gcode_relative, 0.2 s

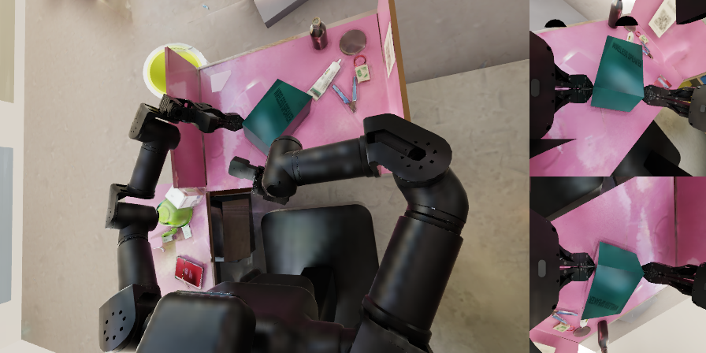R 412 -20 63, 53 8 -84, 75 -51 42, 0. L 516 112 69, -1 -46 -89, -80 54 -27, 0. Camera 273 -237 853, 5 34 -94, -11 -93 -35

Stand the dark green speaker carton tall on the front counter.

T1 G91 G1 X1.5 Y-5.3 Z3.5 A0.3 B-0.2 C2.9 S0.0
T2 G91 G1 X-4.8 Y-0.6 Z3.8 A-0.4 B-0.3 C3.2 S0.0
